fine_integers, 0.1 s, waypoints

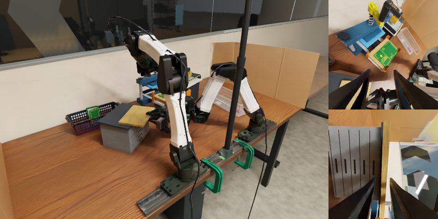R 304 204 151, 69 72 -4, 2 3 100, 29. L 392 100 321, 27 -65 -71, -66 -66 36, 50. Camera -414 679 646, 69 -55 -47, -62 -78 -1
30432,20418,15098,7218,18114,17363,2900,39172,9995,32129,23388,-7835,6629,4981

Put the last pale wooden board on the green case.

30606,21051,15409,7127,18092,17664,2790,39195,9992,32207,23465,-7826,6718,5036
